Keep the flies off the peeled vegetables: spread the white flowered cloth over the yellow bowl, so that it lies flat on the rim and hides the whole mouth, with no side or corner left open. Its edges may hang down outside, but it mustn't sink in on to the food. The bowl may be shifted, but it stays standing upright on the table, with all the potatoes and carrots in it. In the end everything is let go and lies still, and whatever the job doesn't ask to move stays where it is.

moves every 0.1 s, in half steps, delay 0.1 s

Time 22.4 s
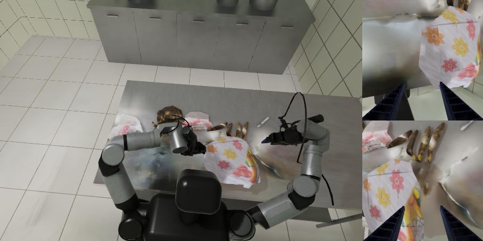C555 R627749382468588534594532506064e626699305 L531749363540589521592460499065e442677330

hold
hold
hold
hold
hold
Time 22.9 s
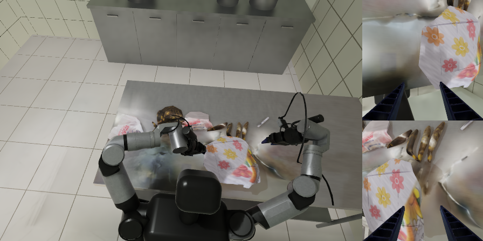C555 R627749382468588534594532506064e626699305 L531749363540589521592460499065e442677330

hold
hold
hold
hold
hold
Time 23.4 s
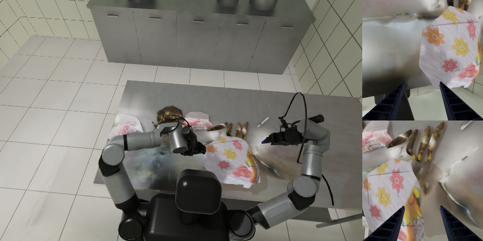C555 R628749382468588534594532506064e626699305 L531749363539590521592460499065e442677330

done
